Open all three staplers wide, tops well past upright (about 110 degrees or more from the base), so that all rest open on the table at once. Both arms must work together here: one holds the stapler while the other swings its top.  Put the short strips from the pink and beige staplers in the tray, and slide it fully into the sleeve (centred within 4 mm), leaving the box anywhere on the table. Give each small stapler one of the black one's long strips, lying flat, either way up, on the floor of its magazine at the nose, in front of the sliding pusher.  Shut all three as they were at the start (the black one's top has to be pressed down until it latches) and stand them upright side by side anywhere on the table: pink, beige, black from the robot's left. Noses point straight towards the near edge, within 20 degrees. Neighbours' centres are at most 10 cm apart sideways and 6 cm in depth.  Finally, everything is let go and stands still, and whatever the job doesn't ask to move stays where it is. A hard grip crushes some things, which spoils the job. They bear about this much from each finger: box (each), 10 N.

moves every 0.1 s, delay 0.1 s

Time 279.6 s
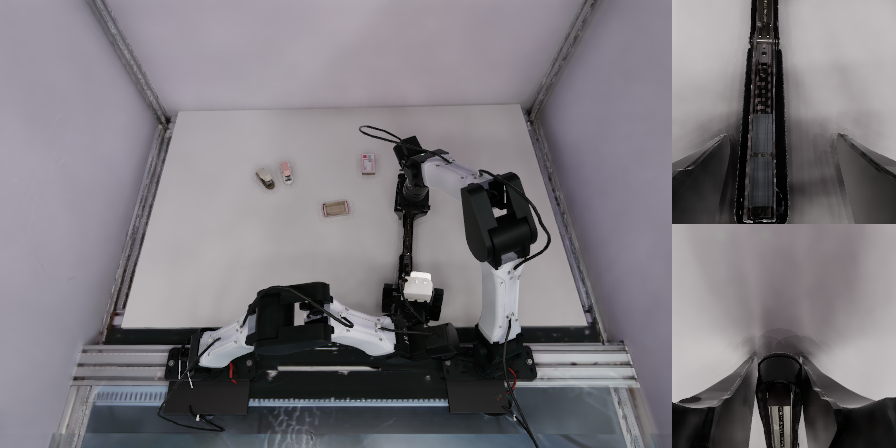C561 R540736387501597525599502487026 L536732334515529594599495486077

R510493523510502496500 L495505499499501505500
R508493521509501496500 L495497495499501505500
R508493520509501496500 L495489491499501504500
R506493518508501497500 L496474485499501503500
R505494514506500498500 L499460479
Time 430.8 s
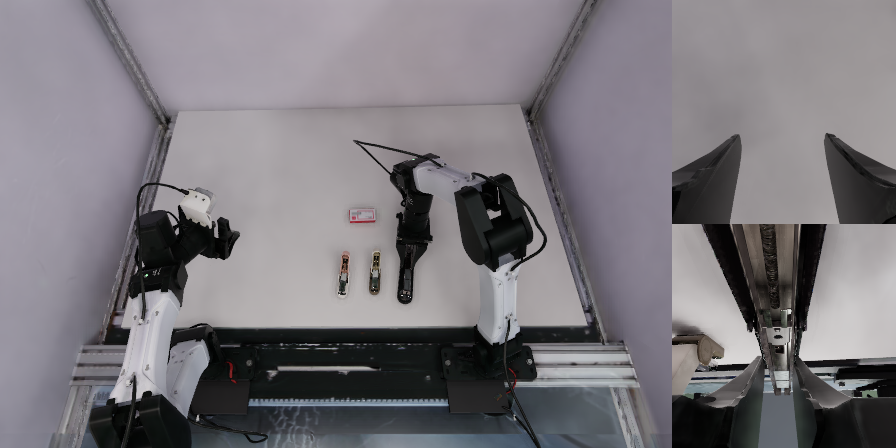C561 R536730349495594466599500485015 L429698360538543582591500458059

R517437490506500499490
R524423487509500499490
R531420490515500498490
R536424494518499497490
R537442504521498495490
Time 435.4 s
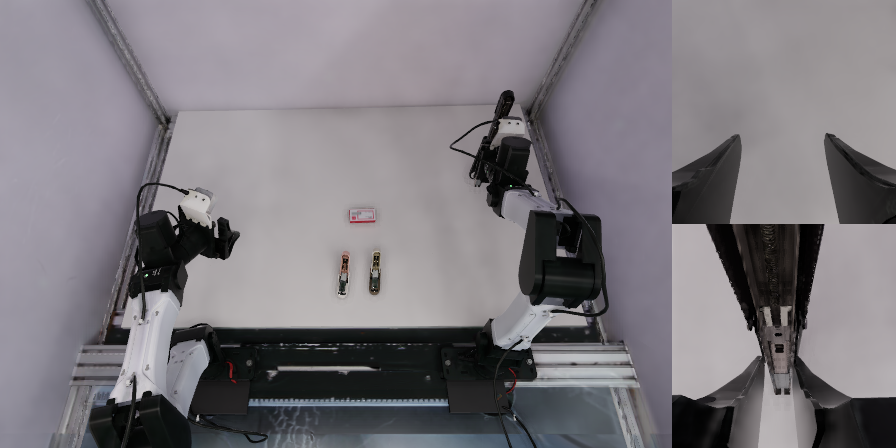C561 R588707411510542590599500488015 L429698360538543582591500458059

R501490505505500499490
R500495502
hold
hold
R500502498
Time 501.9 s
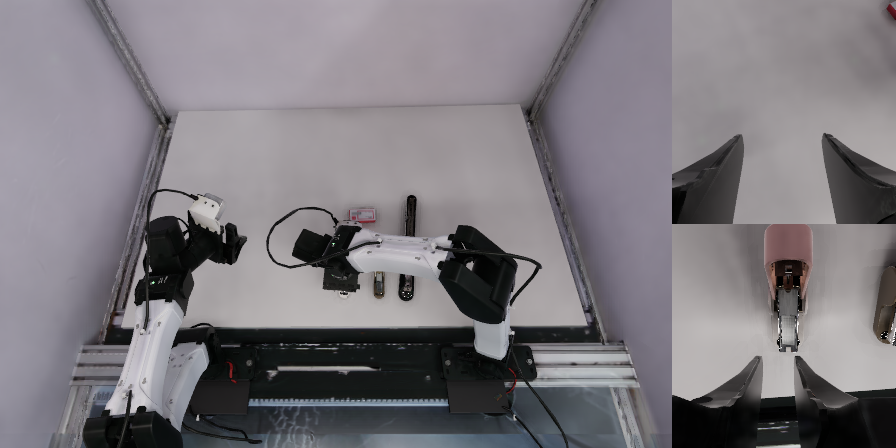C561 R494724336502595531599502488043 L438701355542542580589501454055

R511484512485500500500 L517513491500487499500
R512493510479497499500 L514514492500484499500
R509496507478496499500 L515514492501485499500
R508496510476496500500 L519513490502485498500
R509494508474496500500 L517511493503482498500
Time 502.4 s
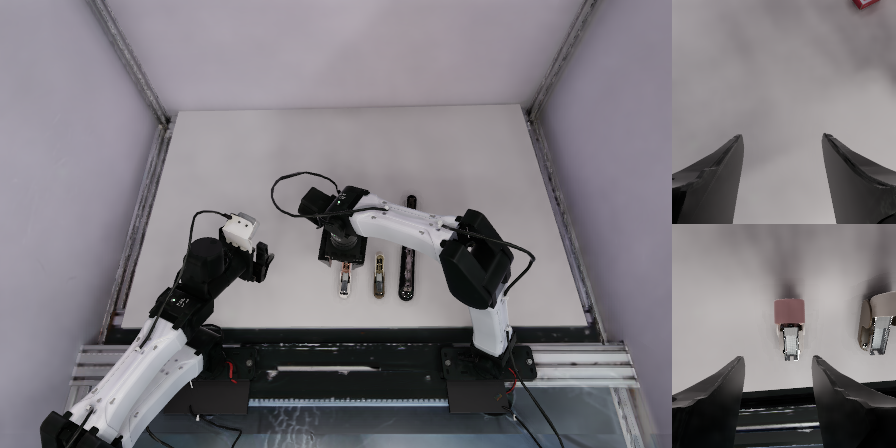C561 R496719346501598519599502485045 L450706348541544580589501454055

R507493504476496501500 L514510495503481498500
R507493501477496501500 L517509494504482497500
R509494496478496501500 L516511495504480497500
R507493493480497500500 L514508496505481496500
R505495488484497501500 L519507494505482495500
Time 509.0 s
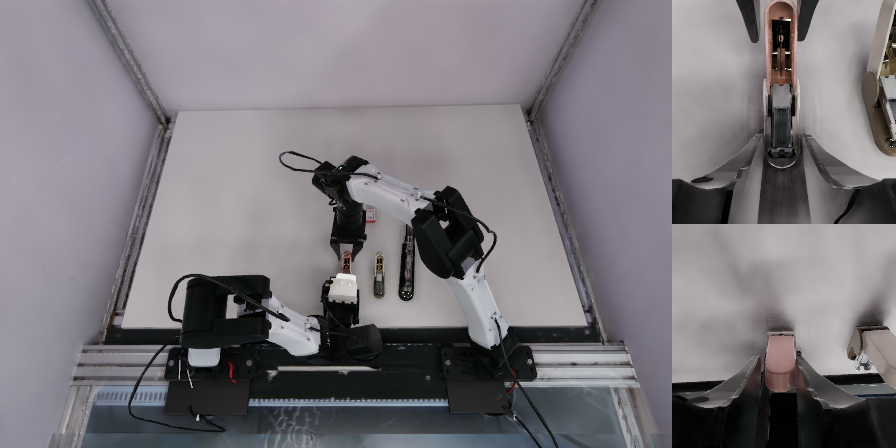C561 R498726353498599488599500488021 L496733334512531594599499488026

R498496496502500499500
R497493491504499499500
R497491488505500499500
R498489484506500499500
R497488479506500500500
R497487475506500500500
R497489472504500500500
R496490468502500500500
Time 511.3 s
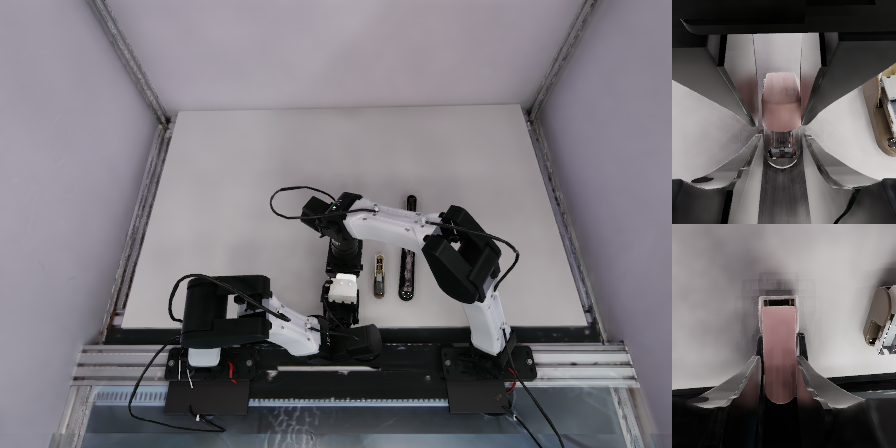C561 R496728338502600503599499489021 L496733334512531594599500488026

R500496492
R500496493
R500496494
R500496495
R500495496
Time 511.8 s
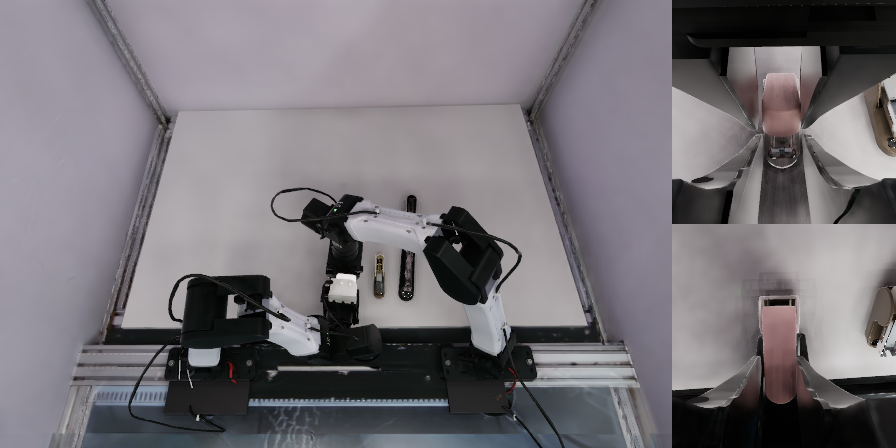C561 R496728338501600504599500489021 L496733334512531594599500488026

R500495496
R500495496
R500496496
R500496496
R500496496
R500496497
R501496497
R501496497
R500496497
R501497497
R501497497
R501498497
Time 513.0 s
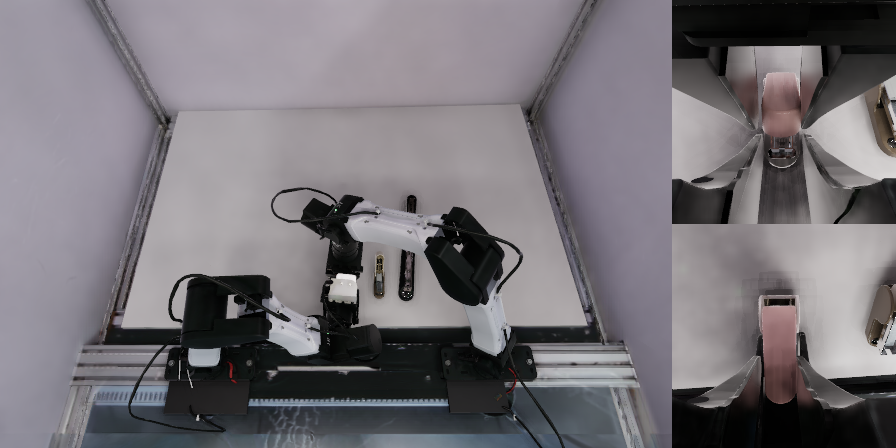C561 R496727338501600505599500488021 L496733334512530595599500488026

R501498497
R501499498
R501500498
R500500498
R500500498
R501500498
R501500498
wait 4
R500500498500500500535
R500500498500500500535
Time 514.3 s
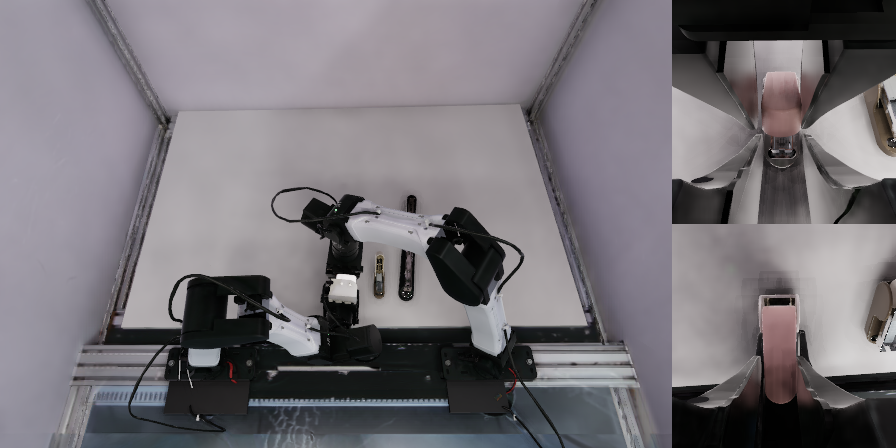C561 R497726335501600501599499488028 L496733334512530595599500488026

R499502505503500500526
R493508517507501502500
R492512519508501501500
R492511519508501502500
R492511517507501502500
R494503521507501501500 L501501500499500499529
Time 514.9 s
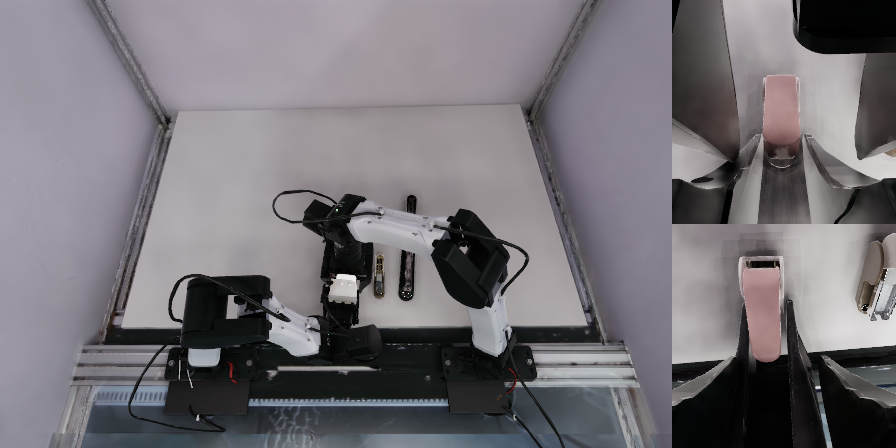C561 R497724333501600499599499489055 L496733334512530595599500488026

R497495523506501500500 L501501500499500499529
R504483527503501500490 L500497492499500499528
R510471530501500501490 L502490484
R527476530497498500493 L502480479500501499500
R540485525494496498500 L501471477
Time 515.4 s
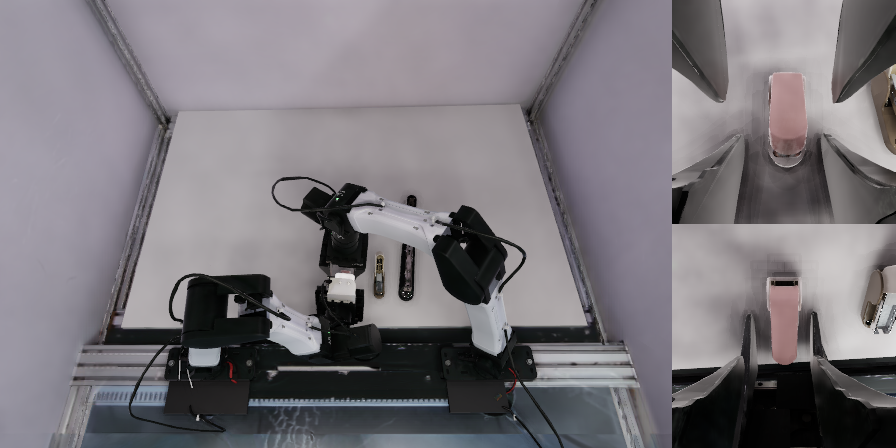C561 R496720341498600503599502488046 L495734333510533594599501489054

R543493518491494498500 L501466480500502498500
R543493514490493499500 L509455483499500496489
R541493513489492501500 L518448485499498494489
R534493511491493502500 L534459489500497493492
R526493508492493503500 L538474491502496494500
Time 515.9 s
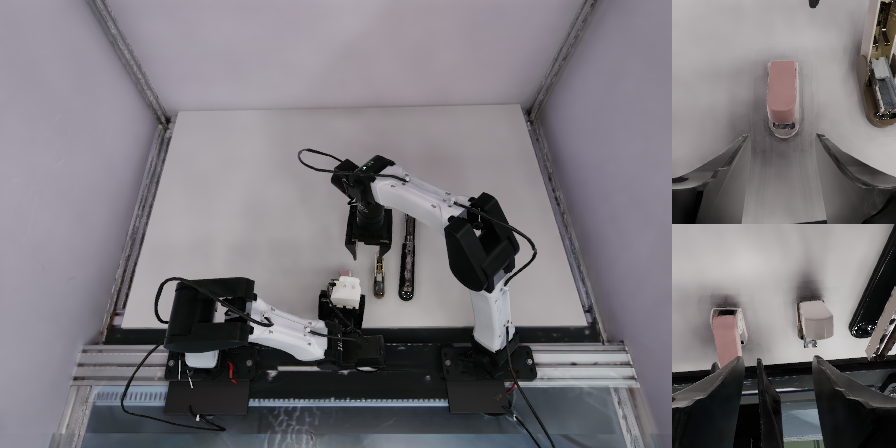C561 R514717351502600493599497490045 L499724326509538592599503489044

R516494505494494503500 L532490495503496497500
R507495501496495503500 L528501496503497499500
R502496499497496502500 L524498496504498498500
R500498499498498502500 L526492496504498495500
R500498499498499502500 L526489497504499494500
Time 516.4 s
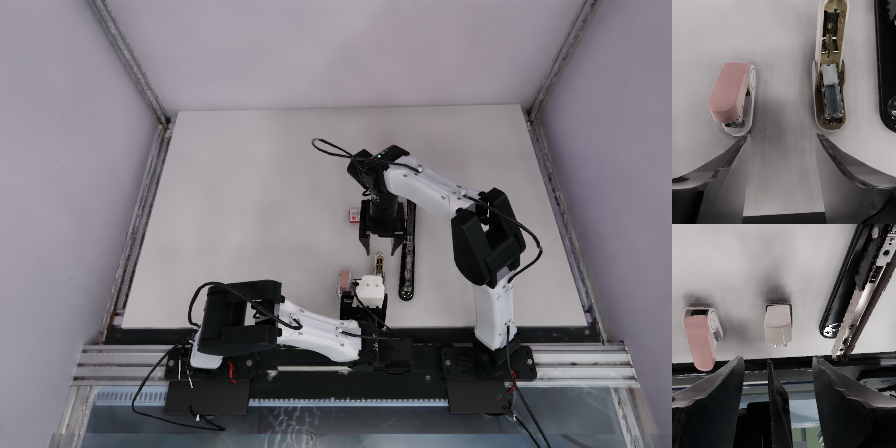C561 R518716352502599490600498495045 L508726326503539592600504495044

R499498500 L522490497504499495500
R499498500 L518490497504500496500
R499498500 L518490496505500496500
L518490496505500495500
L518490497505500495500
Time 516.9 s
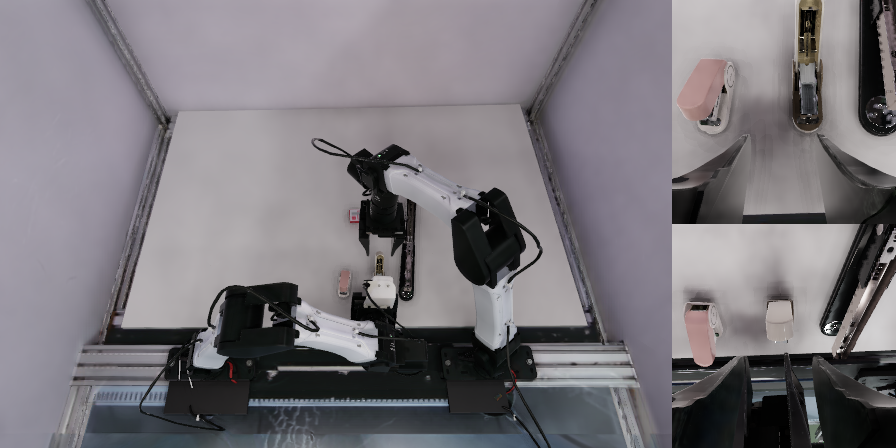C561 R518716351500599489600499496045 L512727326501540592600504497044

L518489497505500495500
L515488497505501495500
L513487497505501495500
L510487497505502495500
L511487497505502495500
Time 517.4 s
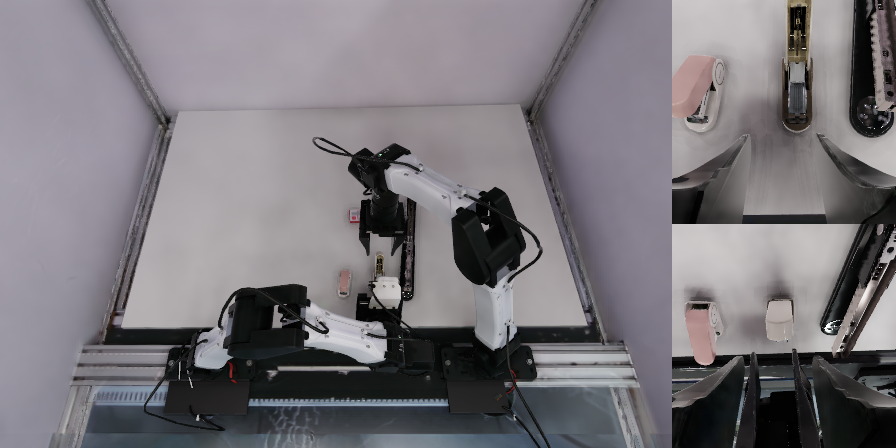C561 R518716352500599488600500496045 L514728326500540592600504498044

L511487497505502495500
L511487497505502495500
L511487498505502495500
L510488499505502496500
L506490501504501497500
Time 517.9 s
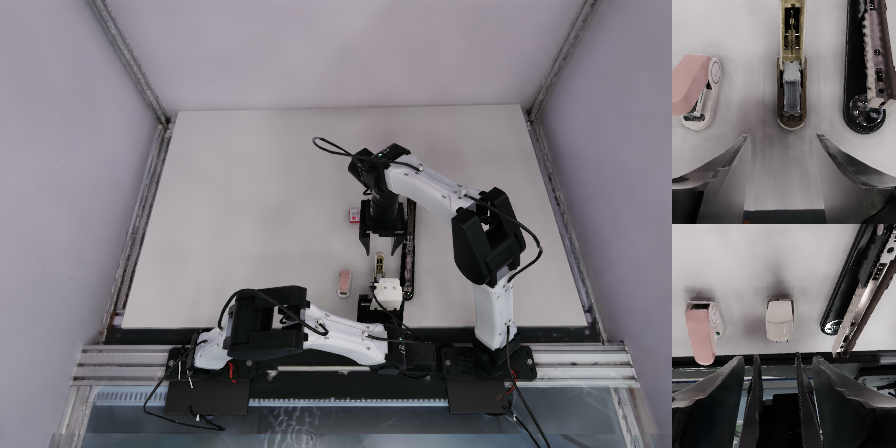C561 R518716352500599488600500496045 L516727325502539592600502497044

L504492502503500497500
L502494502
L502496501
L501498500
hold
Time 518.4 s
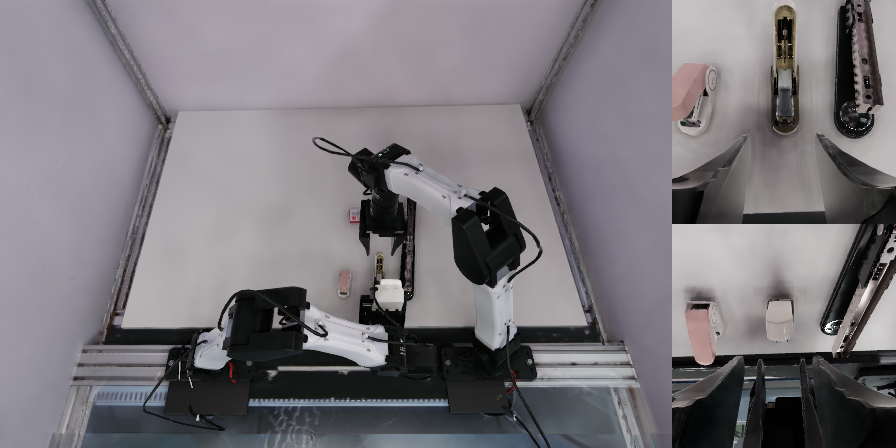C561 R518716352500599488600500496045 L517725325503535594600501497044

hold
hold
R500507500 L501504506
R500513500 L501509511501500500500
R500518500 L501514515502500500500
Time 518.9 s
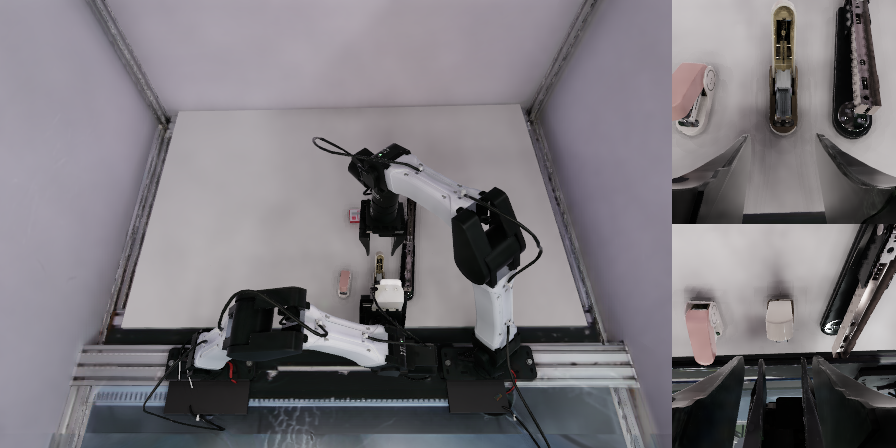C561 R518716352500599488600500496045 L518725325504535593600498496044

R500522499 L498517517503500502500
R501522499 L493520519503500504500
R500518499 L493519517502500505500
R500516499 L492519514502500506500
R500514499 L493517512502500506500
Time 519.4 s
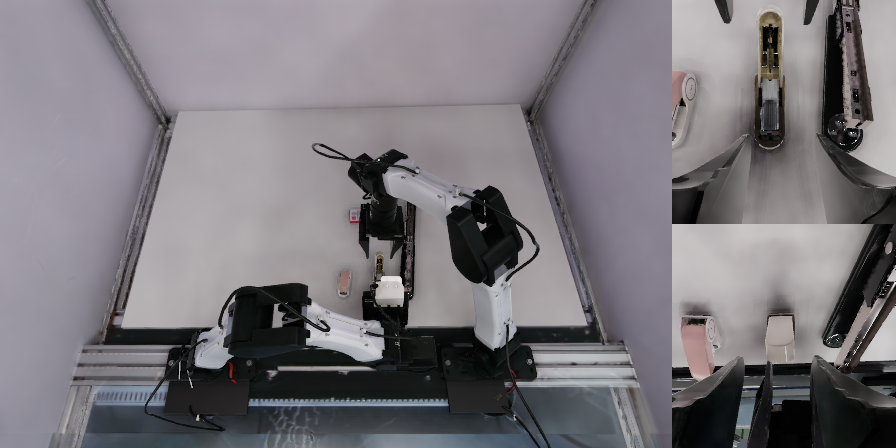C561 R518721352500599488600500496045 L520727329506533594600494496044

R501515498 L491519512502500506500
R501515498 L489522513502500507500
R501515498 L488523513502500508500
R501512498 L489521511501499507500
R501510497 L489519509501499507500
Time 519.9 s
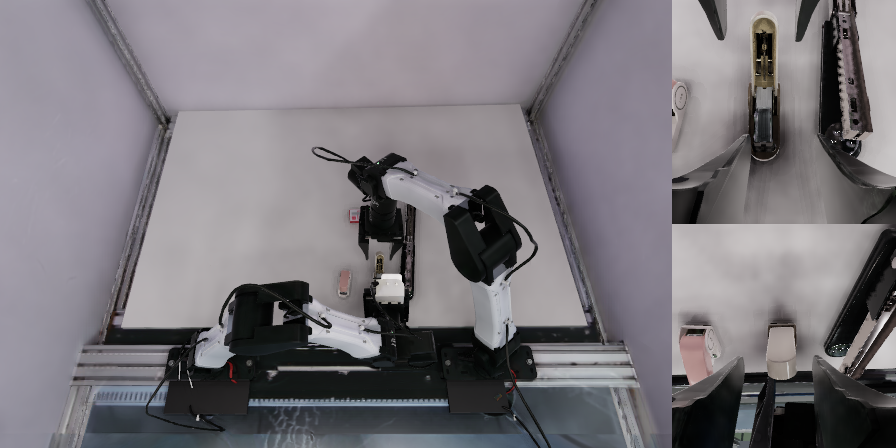C561 R518724352500599488600500496045 L521729331507531595600493495044

R502508497 L488518507500499507500
R502507496 L488517506500499508500
R502507496 L487517506500499508500
R502507496 L487517506500499508500
R502505497 L488516505500499507500
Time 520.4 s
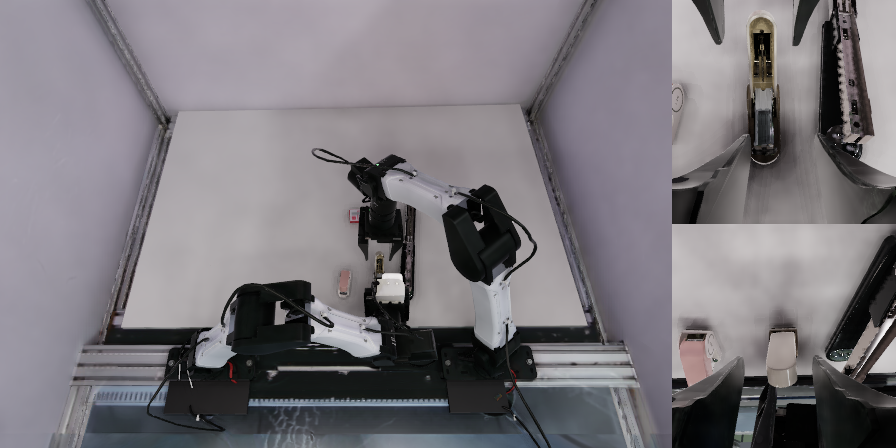C561 R518725352500599489600500496045 L521730332506531595600494495044

R500502499 L491510503500500505500
L497504501
hold
L502498500
L502498500
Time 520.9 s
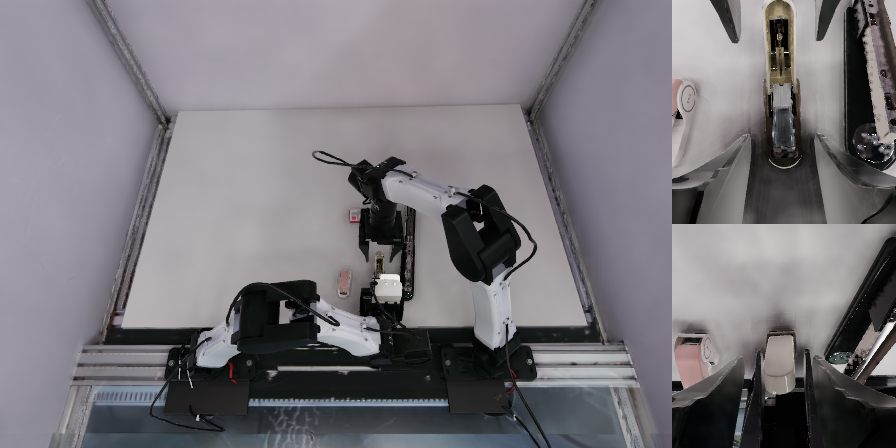C561 R518726352500599488600500496045 L518734333504531595600501496044

L501498500
hold
hold
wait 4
R501500500500499500473 L500498500500500499460
R501500500500499500473 L500498500500500500460
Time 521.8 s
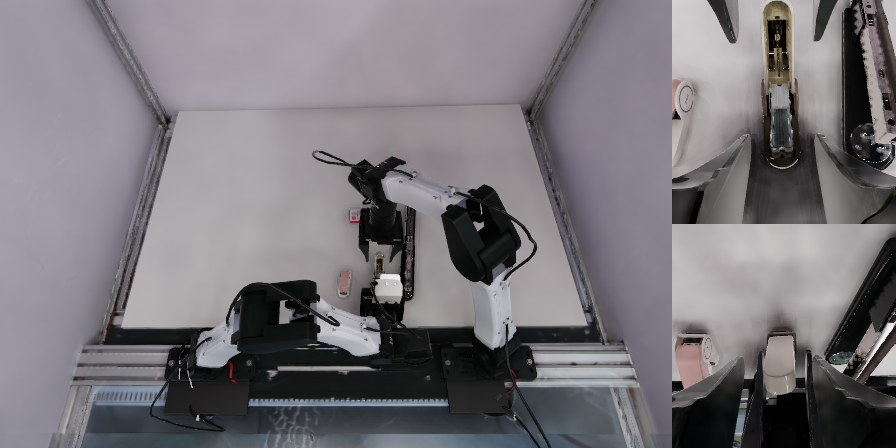C561 R518726352500599488600500496038 L518734333504531595600500495032

R501500500500500500480 L500498500500500499468
L501498499500500499475
L501498499500500499475
L500498499500500500474
R500497494501499500500
R499493490503499500500 L501498500
R499491486504499500500
R500489482504499499500
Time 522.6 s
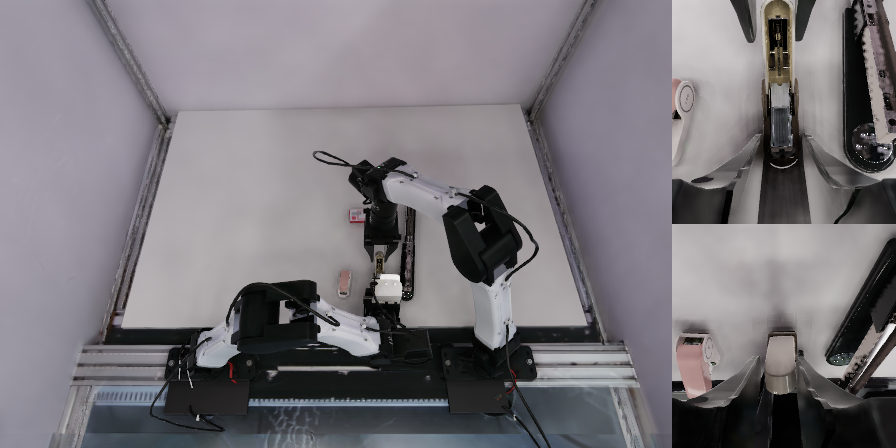C561 R518726352498600491600501496021 L518734333504531595600500495026

R500489478504500498500
R500488475503500498500 L501498499
R500490471502501499500 L501498500
R500492470501502499500 L501498500
R500496470501502499500 L502498500
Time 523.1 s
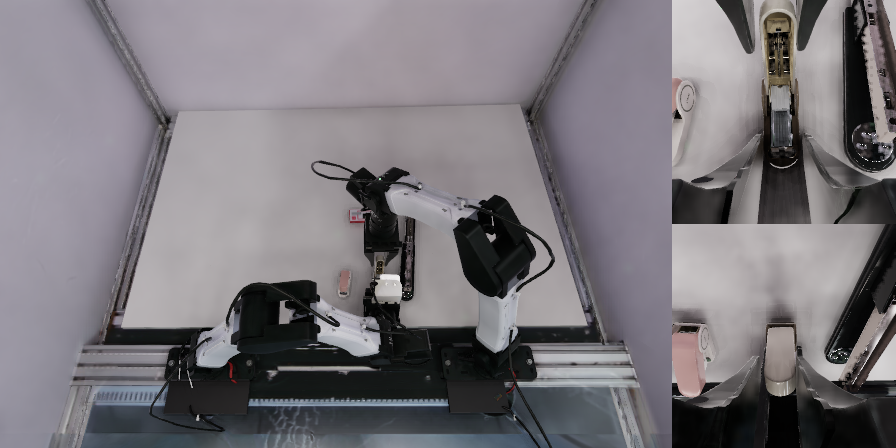C561 R518724347499600500600501498021 L518734333504531595600501495026

R500499472502502499500 L502498500
R500501475501503499500 L502498500
R500502480502503499500 L502498500
R499502485502503500500 L502498500
R499500490502503500500 L502498500
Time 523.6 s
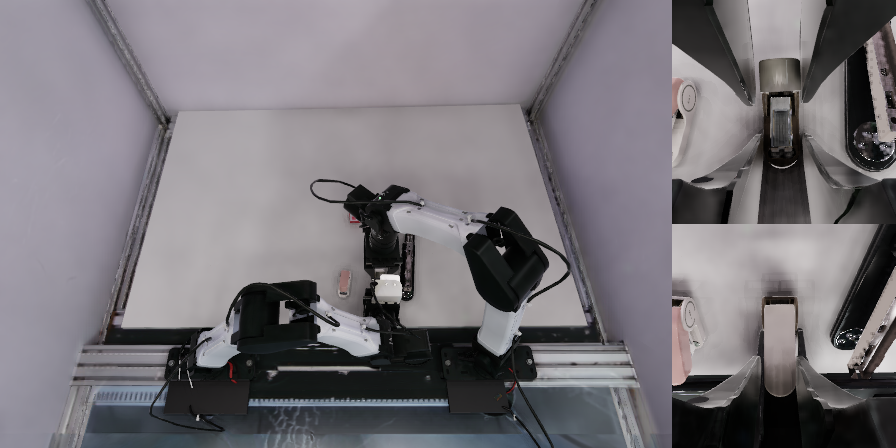C561 R517725339500600502600500498021 L518734333504531595600501495026

R499500491 L502498500
R499501492 L502498500
R499502491 L502498500
R499502490 L502498500
R499501492 L501499500
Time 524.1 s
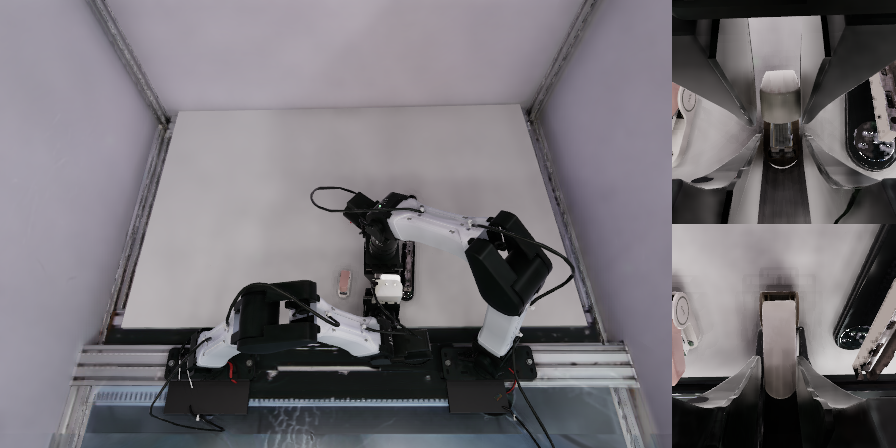C561 R517727337500600502600500498021 L518734333504531595600502495026

R499499495 L501499501
R499497497
R499496497
R499496497
R499496498
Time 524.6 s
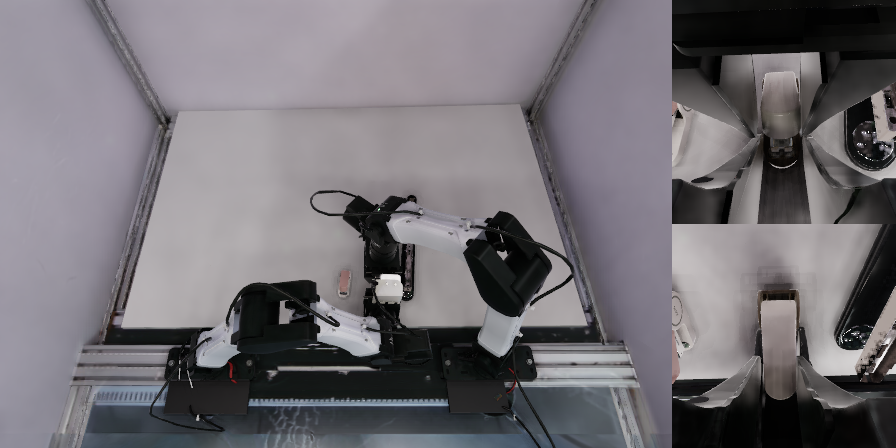C561 R518728336501600502600499497021 L518734333504531595600502495026

R499495498
R499496498
R499496498
R499497498
R499498499
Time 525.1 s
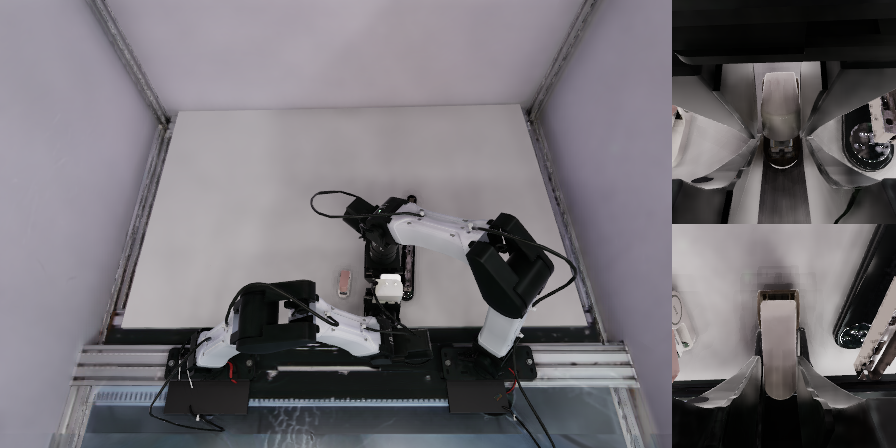C561 R518727336501600504600499497021 L518733333504531595600501495026

R499498499
R498499498
R498499499 L499502500
R498499499 L499502500
R498499499 L499502500
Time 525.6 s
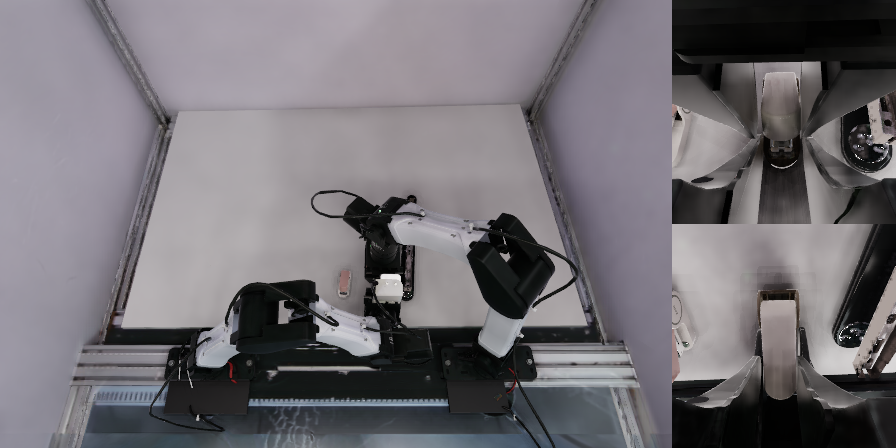C561 R518727336501600504600499496021 L518733333504531595600500495026

R498499499 L499502500
R498499499 L499502500
R498499499 L499502500
R498499499 L499502500
R498499499500499501535
R498499499500499501535
R499499501501499501526 L499502499
R500500507504498500500 L498502499
R501501508504499499500 L497502499
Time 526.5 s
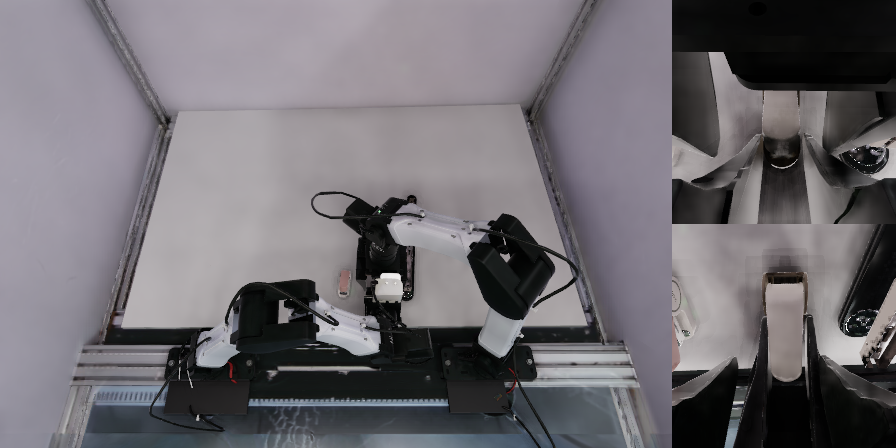C561 R517726333500600500600500495055 L519733333504531595600499496026

R502501508504499499500 L497502499
R502501506503499499500 L498502499
R503494511503499499500 L498502499500500502519
R503485515503499499500 L497502499500500502518
R505477526 L498498490500500501518
R508471534502500500500 L499494482
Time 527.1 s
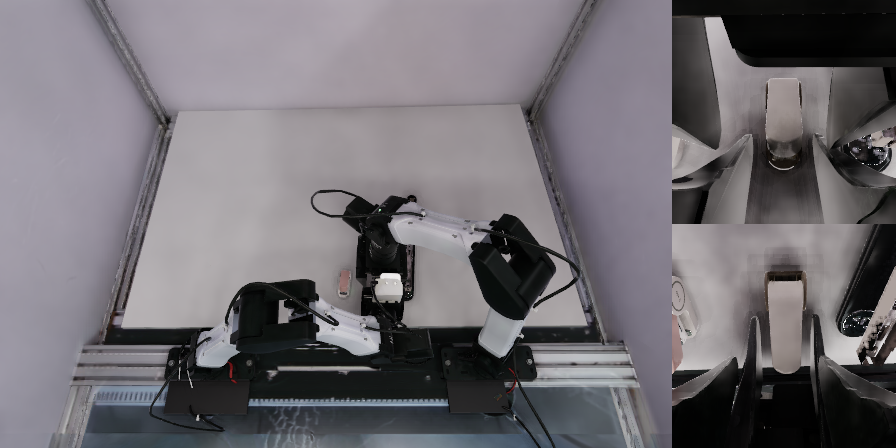C561 R516723336499600503600501496055 L518733333504531595600500496043

R511480527 L501493483
R519494526498501496500 L503485482499501500500
R523507526496500495500 L502480484498501500500
R525511534496500495500 L500473484
R520511529497500496500 L502475486
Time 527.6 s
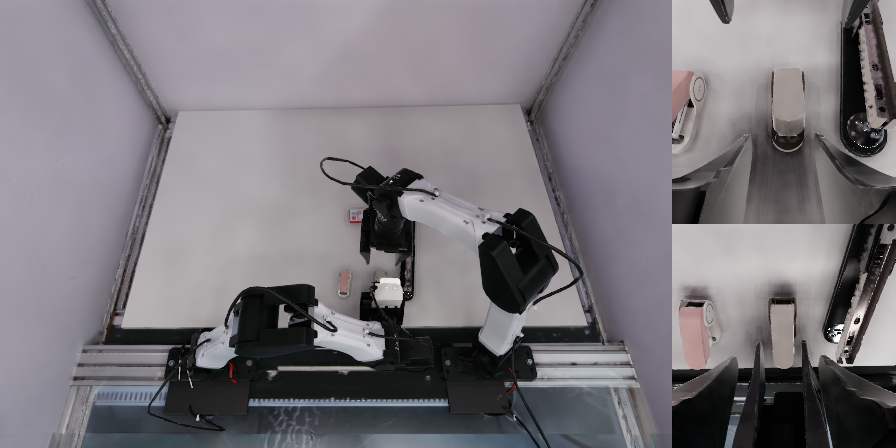C561 R521717349498600506600503492055 L517730329503531595600502497043

R518509530498499497500 L508471487497502498518
R518509531498499497500 L513470488496503498518
R519509539498499498500 L518468489495504498514
R518510532497500498500 L516474489495504498500
R520511531497500498500 L520483490495505500500
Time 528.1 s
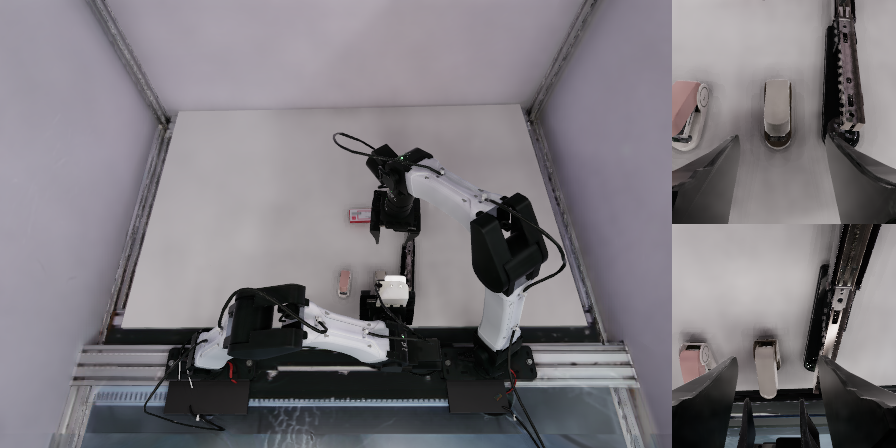C561 R526718361498600506599502489055 L520721327504532595600499496061

R519511530497499498500 L524491492496506501500
R519511536497499498500 L532495494496507501500
R516511530497499498500 L527500494496507502500
R519511530496500498500 L525505494496506502500
R519511529496500498500 L523511493496506503500
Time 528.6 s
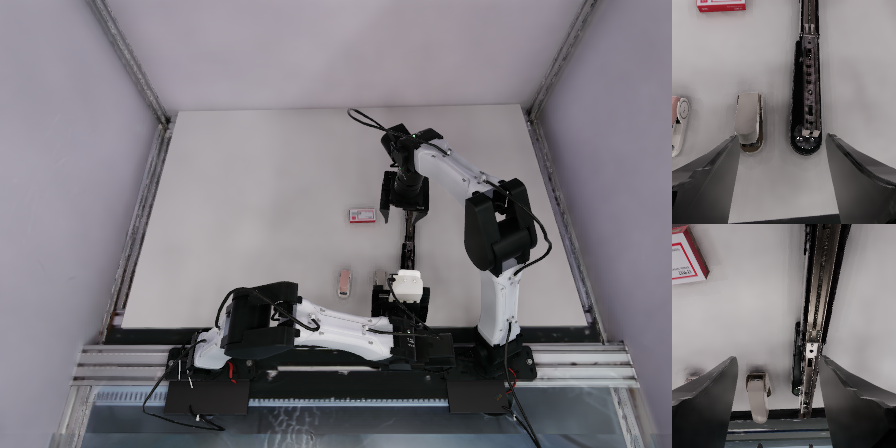C561 R534719376499600507599502487055 L527715327509532594600498491061

R520511534496500498500 L524512493496506502500
R517512526496500499500 L521512494496506502500
R518512521495500498500 L516511494497505502500
R515511516495499498500 L513510494497504501500
R513510517496499499500 L511511494497503501500
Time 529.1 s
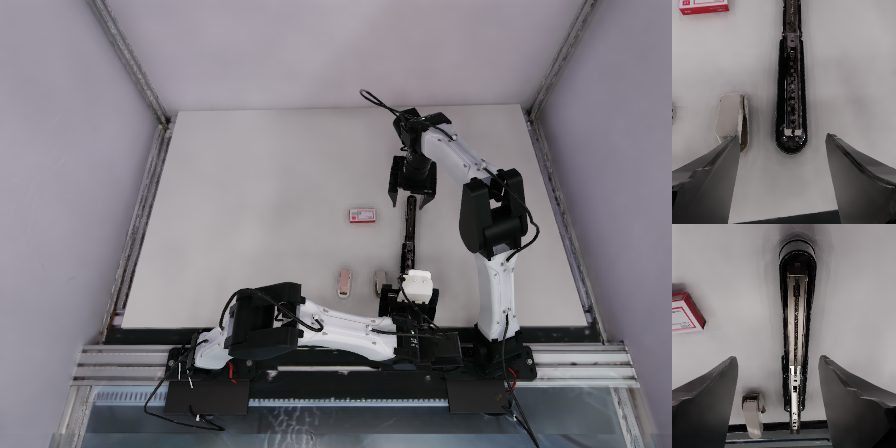C561 R539720388500600507599501485055 L531715327512533594599499488061

R512511515496499499500 L510511494497502501500
R512512510495500499500 L510511494497502501500
R511511508495500499500 L508510495497502501500
R509512507495500499500 L504507496497502501500
R508511506496500499500 L502502498
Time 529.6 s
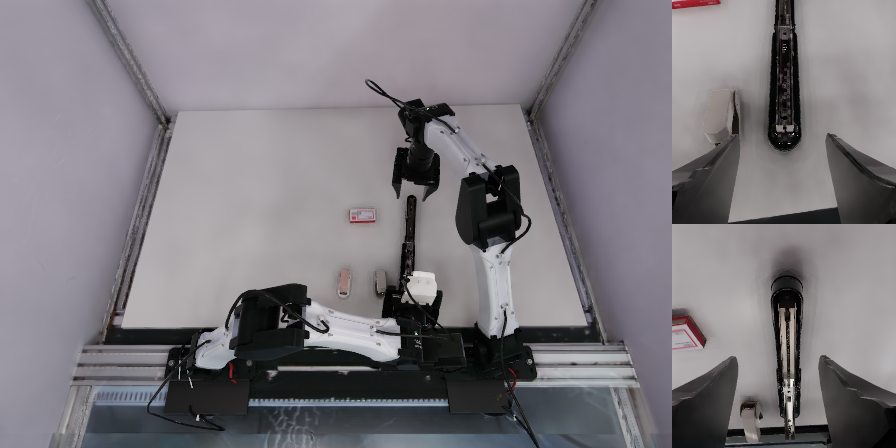C561 R541720393500600507599501485055 L533717326512535593599500487061

R507512506496500499500 L502500499
R508512506496500499500
R508511505496500499500
R507512503496500499500
R506511500496500499500
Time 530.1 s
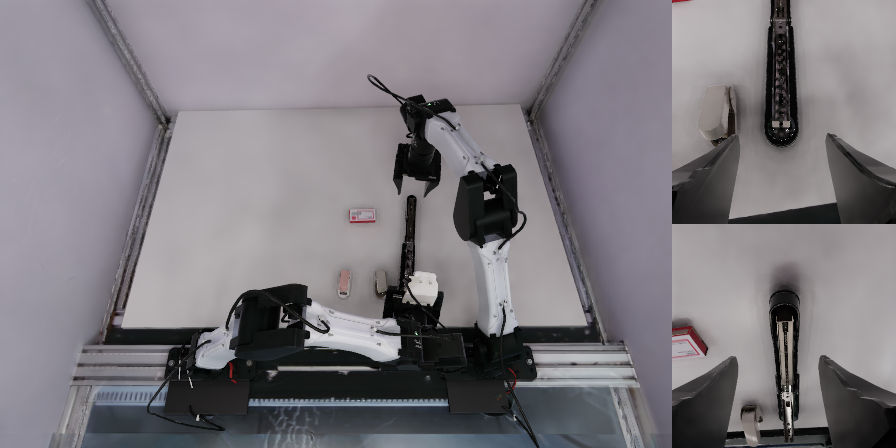C561 R542720396500600507599501484055 L534718326513536592599500486061

R505511499496499499500
R504511499496499500500
R504512499496499500500
R504511499497500500500
R503507499
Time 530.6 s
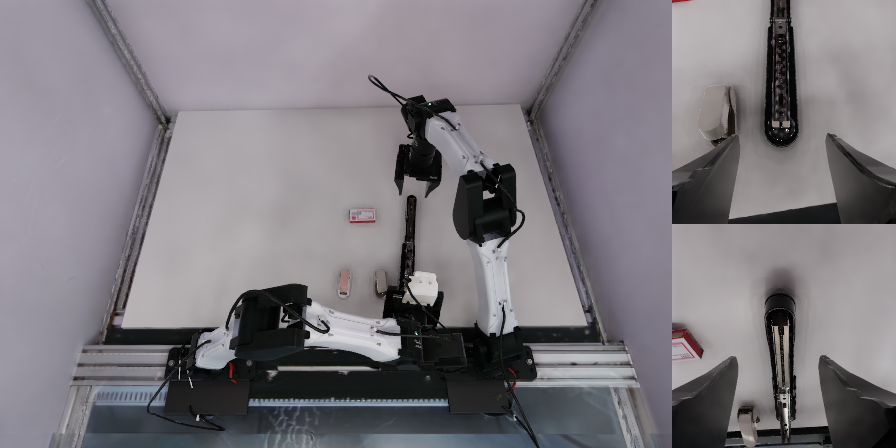C561 R543722396501600505599500485055 L534718326513536592599500486061

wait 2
R498500499
hold
R497508498499499500500 L500505504501500499500
R495515498 L501512508502500499500
R494524498 L501520512503500500500
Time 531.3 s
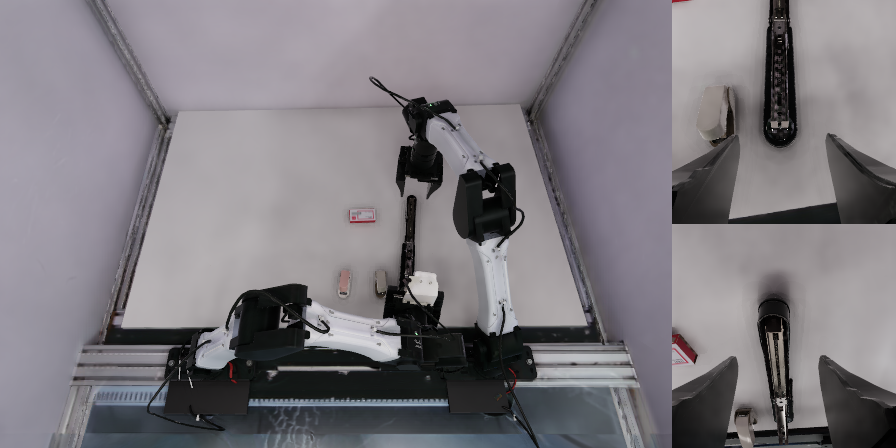C561 R544724396501600504599500485055 L534718326514536592599499485061

R495530499 L498528516504499501500
R495525500 L496525516503499502500
R494522502500499501500 L495527518504498503500
R493518503 L495525516504498503500
R493517502 L496524515504498502500
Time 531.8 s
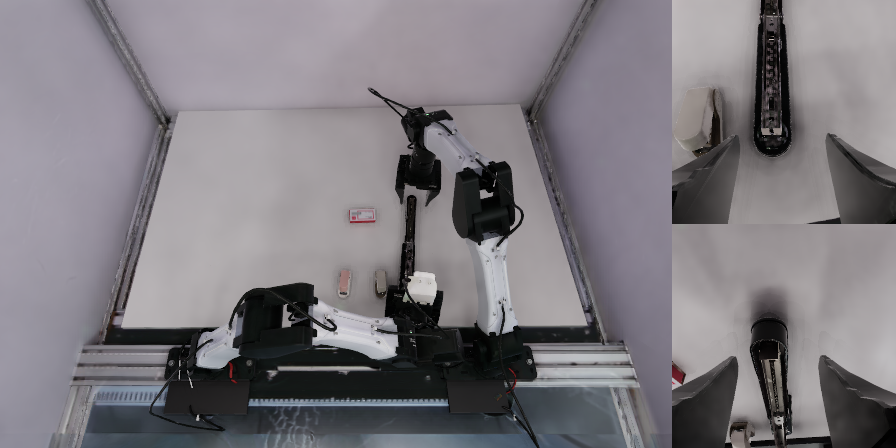C561 R544731395502600502599499485055 L536723328516535592599497484061

R493516500 L494522514504498503500
R494512499 L492520514504498503500
R494508500 L492517513504498503500
R494506499 L492517513503498503500
R494506499 L491518513503498504500
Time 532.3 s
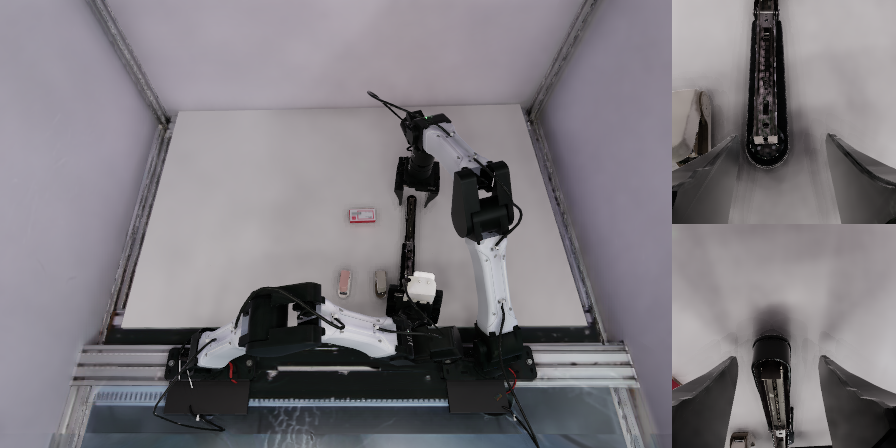C561 R544734396501600502599499485055 L537728331517533593599496484061

R494506498 L491519513503498504500
R494505498 L490518512503498504500
R496504498 L490516510503498504500
R497502499 L490514508503498504500
L490512507502497504500
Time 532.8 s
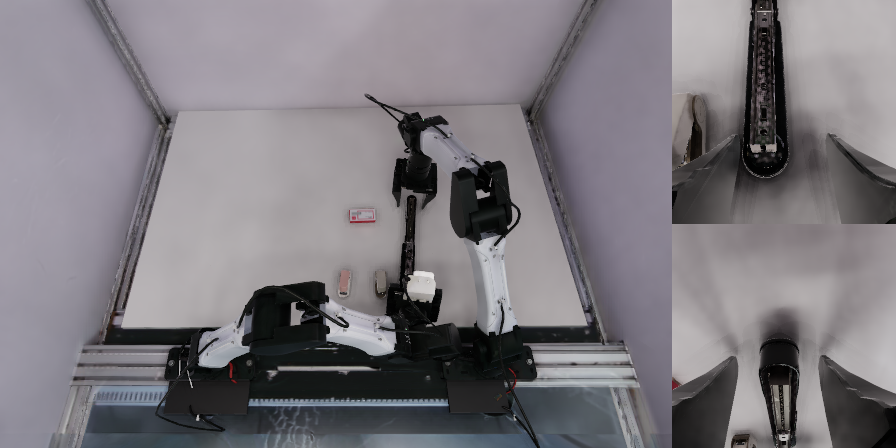C561 R542735395501600502599500486055 L538730332517532593598496483061

L489512507502497504500
L488512507502497504500
L489510506502497504500
L492506505501498503500
L496502502
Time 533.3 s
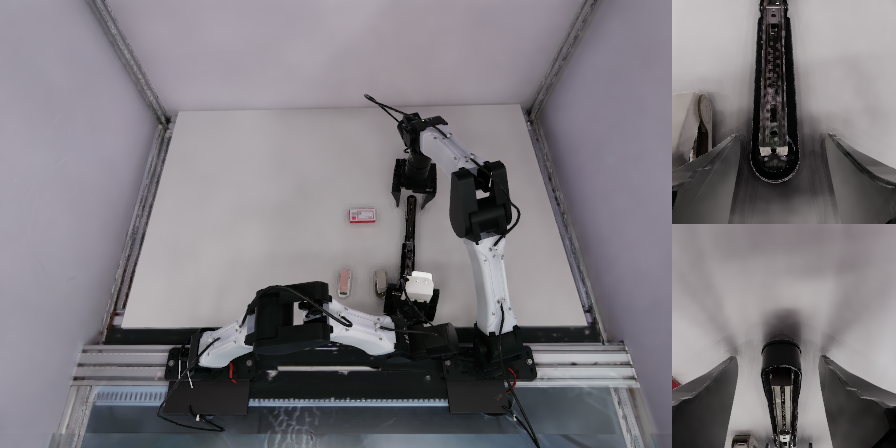C561 R542735395500600502599500486055 L535733334514531594599499485061

L498500501
hold
hold
R501500500500500500465 L499500499500500500460
R501500500500500500465 L500500499500500500460
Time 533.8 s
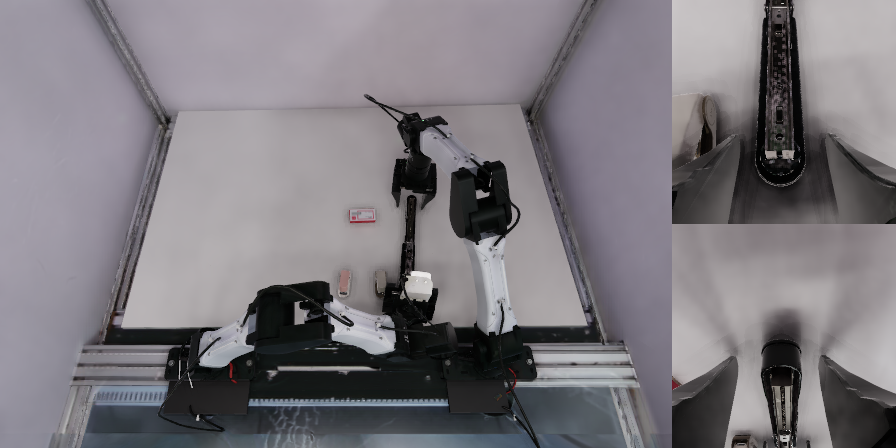C561 R542735395500600502599500486051 L535733334514531594599500485056

R501500500500500500474 L500499499500500499460
R501499500500500500494 L501499499500500499463
R501499500500500500494 L501499499500500499463
R501500500500500500494 L501499499500500499463
R501493500505500499504
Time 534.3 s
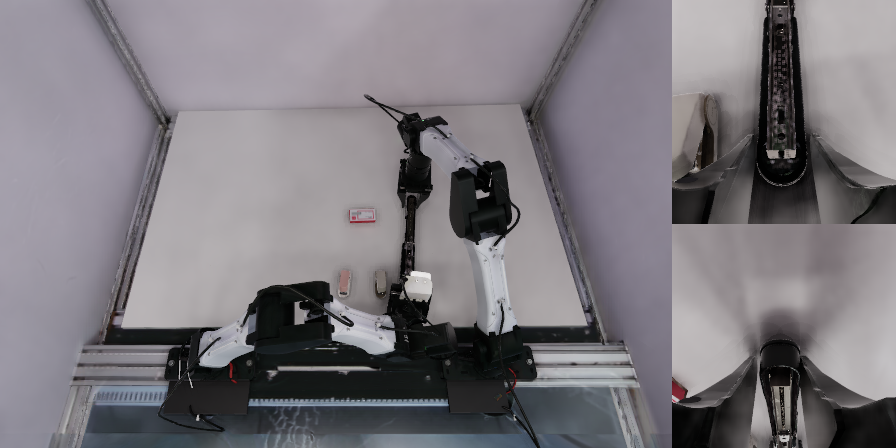C561 R542735395501600502599500486026 L535733334514531594599500486037

R501487500509500498500
R501480500515500498500
R500473501518500497500
R499466501521500497500
R498460501523500497500
